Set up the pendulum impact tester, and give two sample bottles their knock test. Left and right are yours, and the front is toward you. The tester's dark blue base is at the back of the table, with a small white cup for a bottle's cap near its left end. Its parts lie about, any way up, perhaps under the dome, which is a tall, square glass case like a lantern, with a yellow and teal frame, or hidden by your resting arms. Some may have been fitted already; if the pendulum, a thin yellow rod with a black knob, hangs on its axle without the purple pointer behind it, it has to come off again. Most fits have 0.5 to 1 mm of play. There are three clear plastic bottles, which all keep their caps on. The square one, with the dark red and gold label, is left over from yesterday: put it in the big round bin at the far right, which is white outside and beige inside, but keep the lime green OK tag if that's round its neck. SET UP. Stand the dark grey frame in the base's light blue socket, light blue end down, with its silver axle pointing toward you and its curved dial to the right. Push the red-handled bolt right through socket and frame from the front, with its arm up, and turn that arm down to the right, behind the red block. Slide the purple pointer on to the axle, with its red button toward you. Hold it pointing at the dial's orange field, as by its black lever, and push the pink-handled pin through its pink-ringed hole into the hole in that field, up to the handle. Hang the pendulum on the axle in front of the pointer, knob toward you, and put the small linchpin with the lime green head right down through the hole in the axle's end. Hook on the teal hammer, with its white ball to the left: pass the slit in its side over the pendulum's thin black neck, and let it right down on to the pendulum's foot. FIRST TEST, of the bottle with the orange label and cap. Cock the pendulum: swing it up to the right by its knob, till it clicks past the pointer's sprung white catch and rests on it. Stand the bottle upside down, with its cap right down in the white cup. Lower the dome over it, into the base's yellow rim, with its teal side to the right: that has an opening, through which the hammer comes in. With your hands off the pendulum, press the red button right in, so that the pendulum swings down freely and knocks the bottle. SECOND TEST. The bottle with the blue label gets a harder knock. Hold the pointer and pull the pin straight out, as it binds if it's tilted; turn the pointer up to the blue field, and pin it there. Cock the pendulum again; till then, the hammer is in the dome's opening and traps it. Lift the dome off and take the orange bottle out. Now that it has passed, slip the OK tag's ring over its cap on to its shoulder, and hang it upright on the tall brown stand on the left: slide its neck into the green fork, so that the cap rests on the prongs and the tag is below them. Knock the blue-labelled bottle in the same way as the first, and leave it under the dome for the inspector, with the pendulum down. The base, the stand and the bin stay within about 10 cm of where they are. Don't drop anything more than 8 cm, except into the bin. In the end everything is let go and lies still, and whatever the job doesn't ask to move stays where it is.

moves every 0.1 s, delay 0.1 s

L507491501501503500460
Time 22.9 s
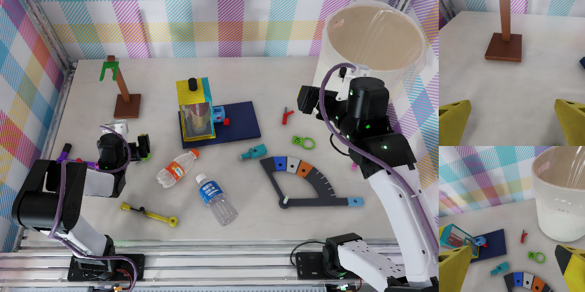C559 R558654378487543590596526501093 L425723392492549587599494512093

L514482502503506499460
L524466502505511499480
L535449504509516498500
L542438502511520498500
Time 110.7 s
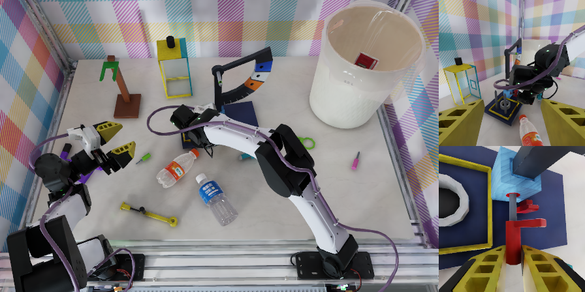C559 R498727394526577557590459513015 L442675364578494562562496421062

R500499502
hold
hold
hold
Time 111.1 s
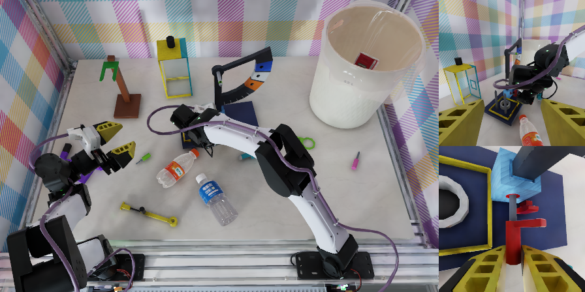C559 R498727394526578557590459514015 L442675364578494562562496421062

hold
hold
hold
hold
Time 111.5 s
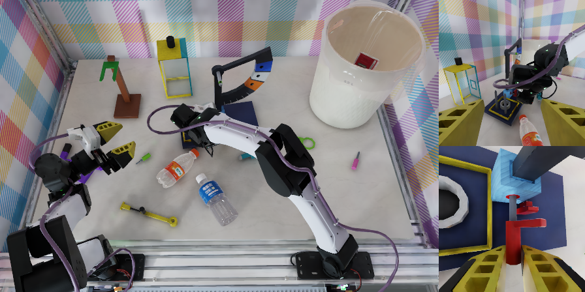C559 R498727395526578557590459514015 L442675364578494562562496421062

R499499505
R498499510
R498499514
R498499513
R498499510
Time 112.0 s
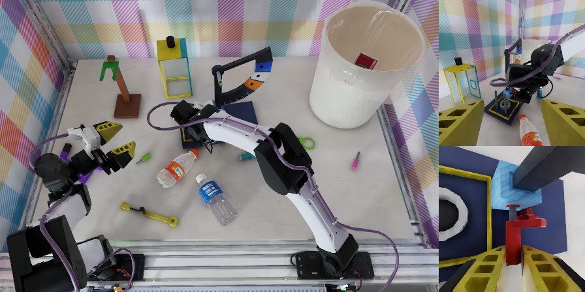C559 R498727398527578557590459514015 L442675364578494562562496421062

R498499511
R498499514
R497499516
R496500518503500503490
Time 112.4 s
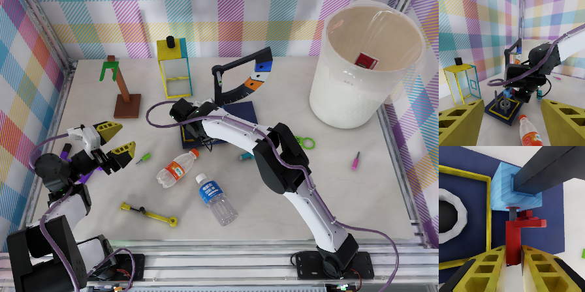C559 R498727398529579555589457516015 L442675364578494562562496421062

R496499518504500503490
R496499517504500504490
R496500518505500504490
R496499518505500505490
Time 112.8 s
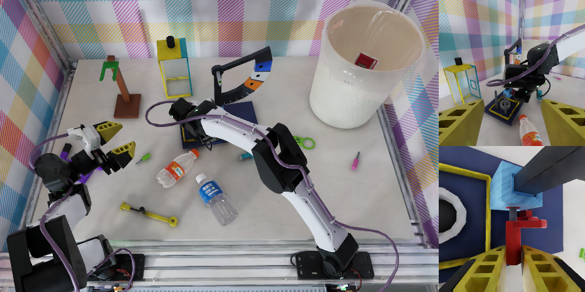C559 R498727398530579554588456516015 L442675364578494562562496421062

R496499518505500505490
R496500518505500505490
R496499518505500505490
R496500517505500505490
R495499517505500505490
R496499518505500505490
R496499518505500505490
R495499517505500505490
R495500518505500505490
R496500513505500505490
R497500509505500505490
R497500509505501505490
R498500506505501505490
R499500503505501505490
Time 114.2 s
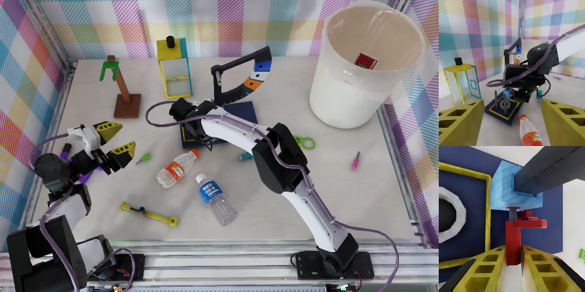C559 R498727398530579554588456517015 L442675364578494562562496421063

R499500501505501505490
R500499501504500505490
R500499500502500504490
R500498502501500503490
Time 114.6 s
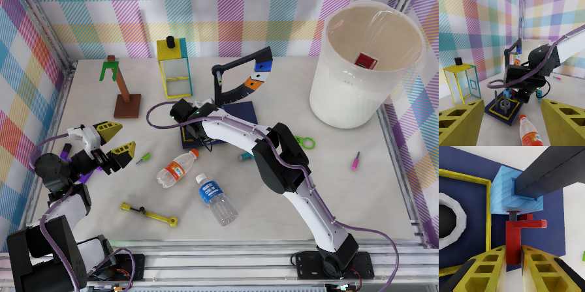C559 R498727399528577557589457515015 L442675364578494562562496421063

R500497505
R499497504
R499497503
R499498502
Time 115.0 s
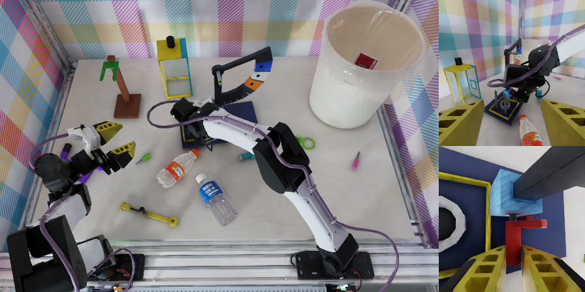C559 R498727400527578557589458515015 L442675364578494562562496421063

R499498502
R499498502
R499498502
R499498502
R499498502
R499498501
R499498501
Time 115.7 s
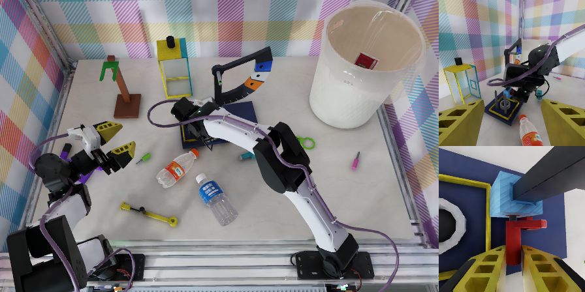C559 R498727400527578557590458515015 L442675364578494562562496421063

R500498501
R500498500
R500498500
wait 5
R499498503
R499498506
R498497509
R497497511
R497497512
R497497511
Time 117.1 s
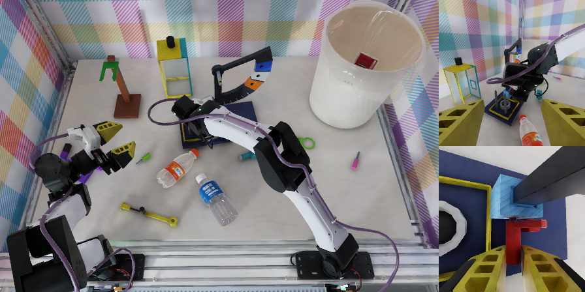C559 R498727400526579556590459516015 L442675364578494562562496421063

R497498511
R497498511
R497497511503501501490
R497497511
R497497511503501501490
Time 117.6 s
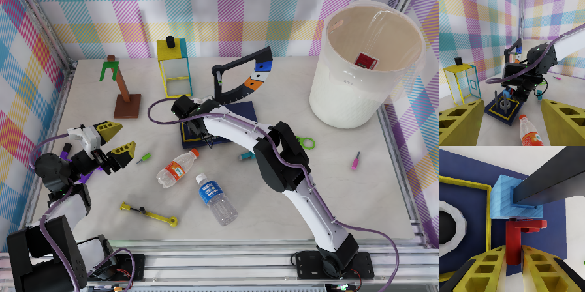C559 R498727400527579555590459516014 L442675364578494562562496421063

R497498511503501501490
R497497511504500502490
R497497511504500502490
R497498510504500502490
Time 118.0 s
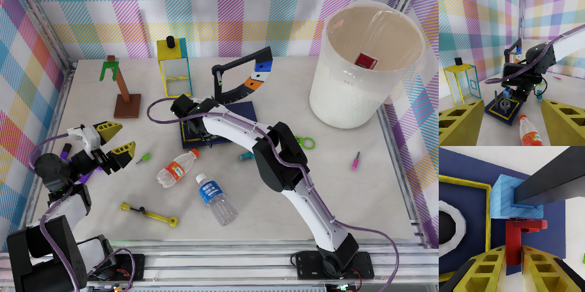C559 R498727400527579554589458517014 L442675364578494562562496421063

R497498510504500502490
R497497510504500502490
R497497510504500502490
R497498513504500502490
R497498515504500502490
R497498515504500502490
R497498515505500502490
R497498515505500503490
